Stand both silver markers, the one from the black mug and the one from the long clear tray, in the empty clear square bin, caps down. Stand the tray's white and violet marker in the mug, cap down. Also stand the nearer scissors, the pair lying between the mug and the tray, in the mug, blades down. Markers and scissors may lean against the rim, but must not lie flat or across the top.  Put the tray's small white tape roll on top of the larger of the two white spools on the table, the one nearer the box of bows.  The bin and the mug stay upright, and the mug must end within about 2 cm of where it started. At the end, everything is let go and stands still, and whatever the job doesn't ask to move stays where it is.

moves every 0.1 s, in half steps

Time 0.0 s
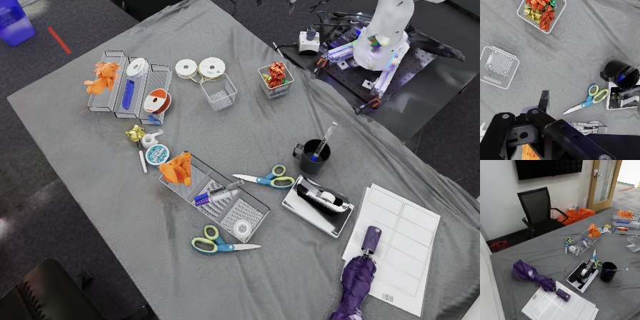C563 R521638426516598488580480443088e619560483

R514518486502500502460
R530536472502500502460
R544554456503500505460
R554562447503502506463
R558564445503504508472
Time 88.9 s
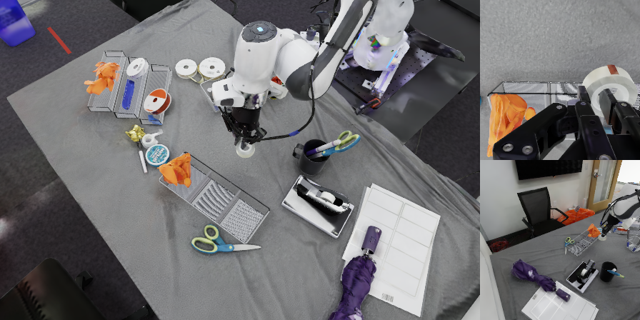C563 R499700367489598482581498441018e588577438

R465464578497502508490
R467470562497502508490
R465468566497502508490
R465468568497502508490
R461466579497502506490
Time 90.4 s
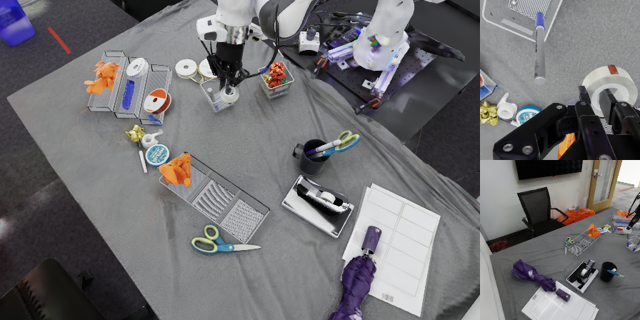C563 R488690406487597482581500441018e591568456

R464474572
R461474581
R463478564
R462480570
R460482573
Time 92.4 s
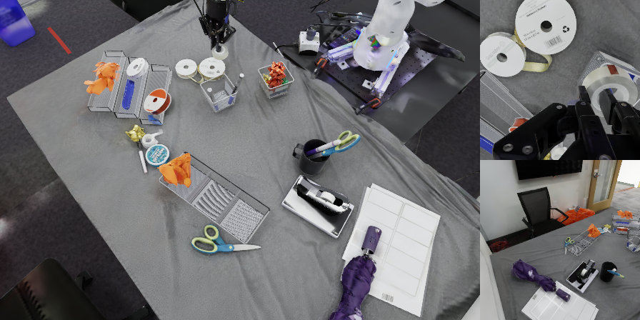C563 R478700458489597478581496441018e582571465

R436562558505504509490
R436568558505502509490
R436560552505502509490
R437554550505504509490
R438546544505504509490
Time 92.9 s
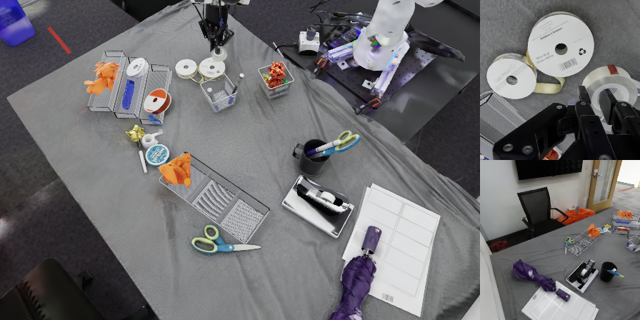C563 R476710466490597478581495441018e575575465

R440542540505504509490
R443536537505502509490
R443532535505502509490
R445528531505504509490
R446524529507504509490
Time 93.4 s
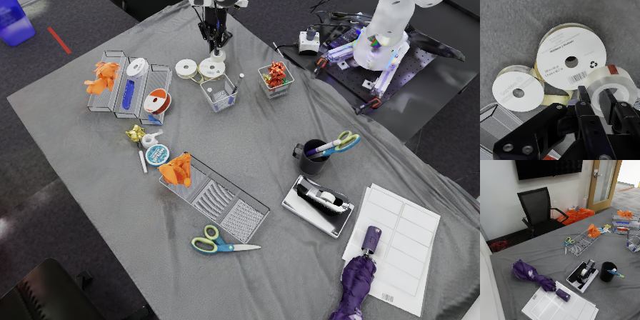C563 R475715470490597478581495442018e571579466

R448524527507504509490
R448522527505504509490
R448524527505504509490
R450518528505504509490
R450514524505504509490
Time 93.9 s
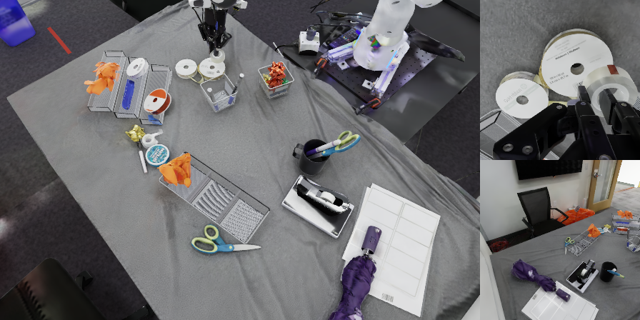C563 R474718472490597478581495441018e569580466

R451510520505502509490
R453508516505502509490
R453508516505504509490
R453508516505504509490
R462508515505504507490
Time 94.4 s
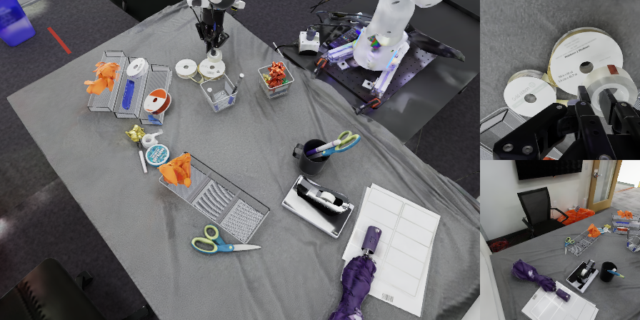C563 R471718473487597479581498441018e568581466

R472508510
R485506506
R494502501
hold
R502494498
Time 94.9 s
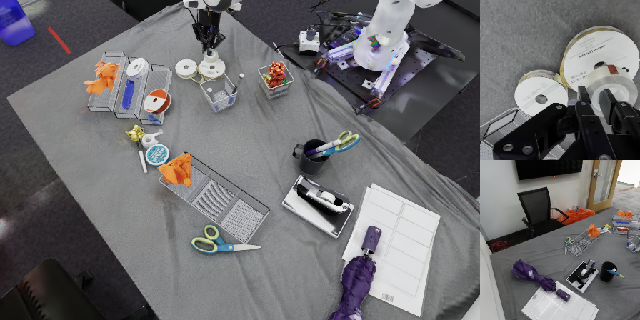C563 R467720474485597481580500440018e565584466

R504494499
R504494499
R506496499
R506496499
R506496499
R506496499
R506496499
R504514499
R504530501
R504532501
R503542505
R501546506
R499546506
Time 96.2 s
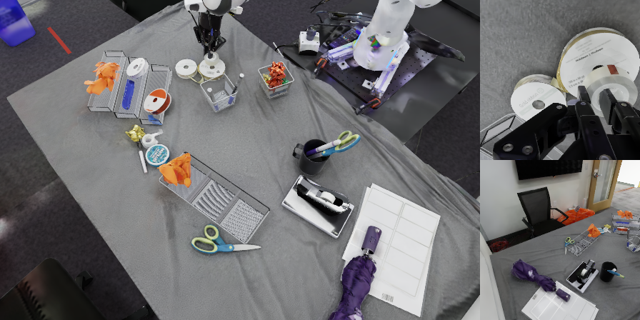C563 R468723473485597480579499438018e564585466

R497544506
R495538505502494500490
R491536505502494500490
R489534507502494502490
R487534506
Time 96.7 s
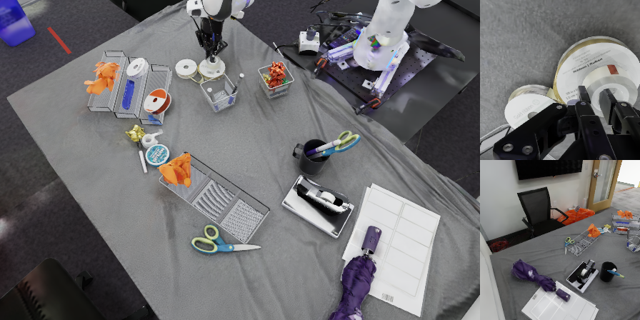C563 R469728474486597480579499438018e562587466

R485530506
R485524504
R485520504
R485516504
R485516504
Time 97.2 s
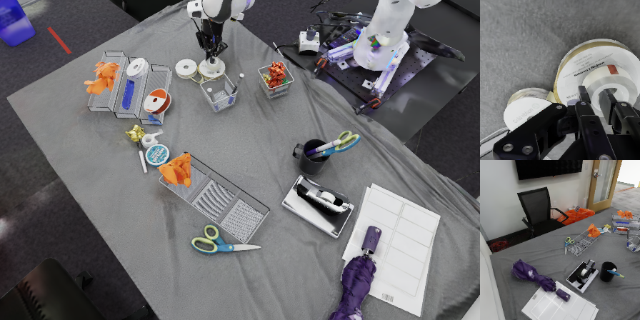C563 R469729474486597480579499439018e561588466

R487516504
R487516504
R492512503
R494508501
hold
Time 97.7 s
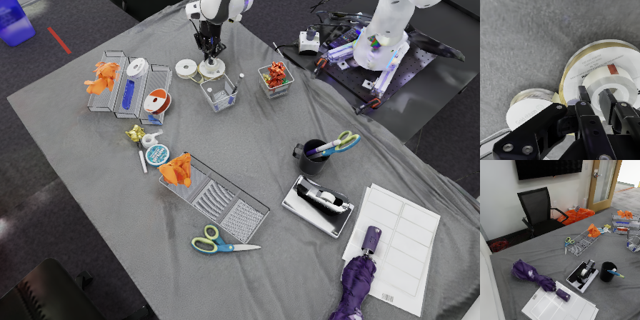C563 R467731474485597480580500440018e560589466

hold
hold
hold
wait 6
R502500500500500498514
R502500500500500498511
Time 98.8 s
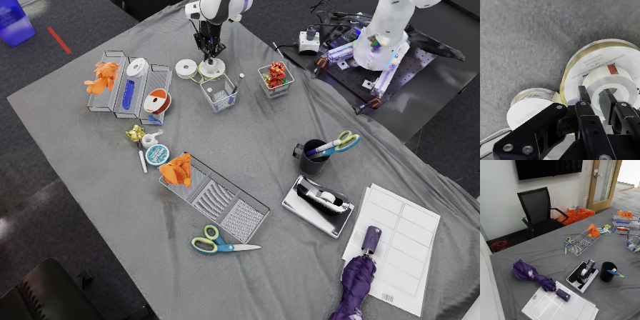C563 R467731474485597480580500440022e559590466

R504502501509500491511
R504500501520500485500
R502496498529500478500
R503488494532502474500
R501474494525502481500
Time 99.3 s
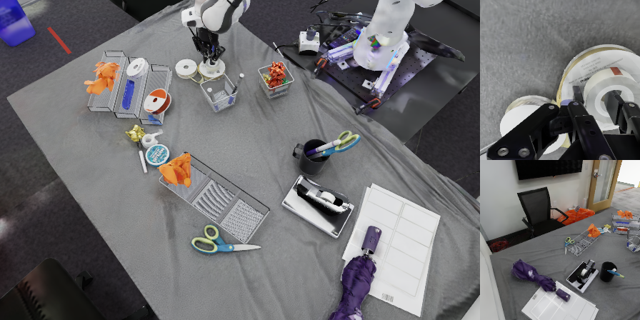C563 R468733474494599492581500442030e559592460

R500460500516504488500
R503442508509504491500
R506426515505504493500
R510416514503504494500
R513406506503504494500
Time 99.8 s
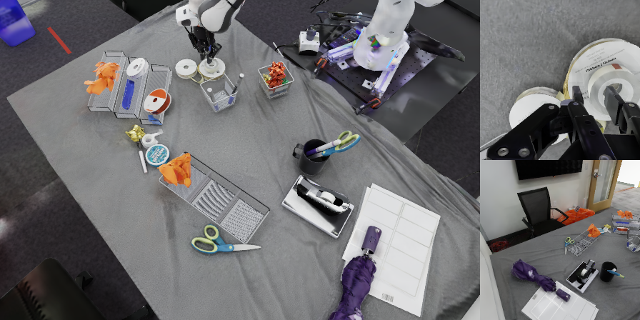C563 R466728474496600497581502442030e560592457

R518422500501504494500
R521440497501504494500
R525458497501506494500
R526468502503506494500
R528472502503504492500
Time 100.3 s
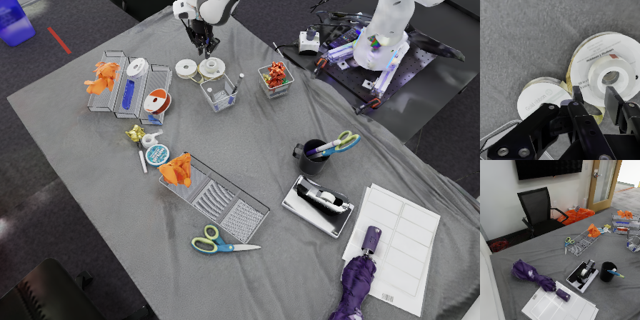C563 R465722474496600496581502442030e562589457

R528472502503504492500
R524474499501504494500
R518478498
R512486500
R508494501
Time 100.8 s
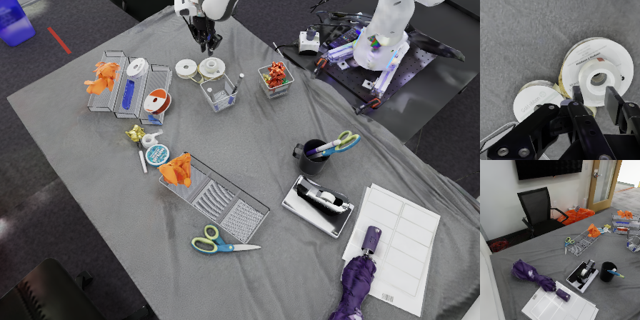C563 R468719474498600497580500440030e565586457

hold
R498504500
R496506499
R494504499
R494504501
R494504501
R494504501
R494504501
R494504501
R494504501
R494504501
R494504501
R494504501
R494502501
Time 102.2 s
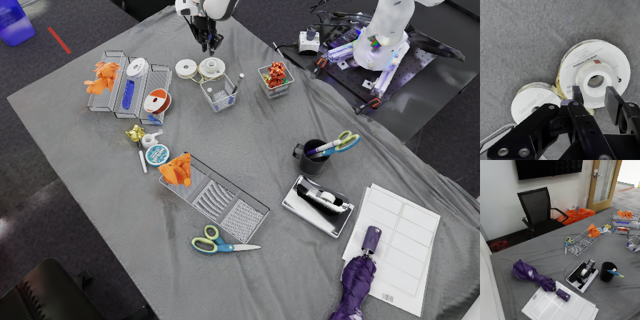C563 R469719474499600497580499440030e565586457

R494502501
R494500501
R496500499
hold
hold
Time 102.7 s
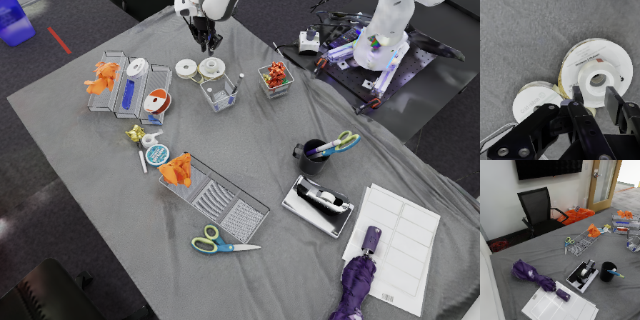C563 R468719474499600497580499440030e565586457

done
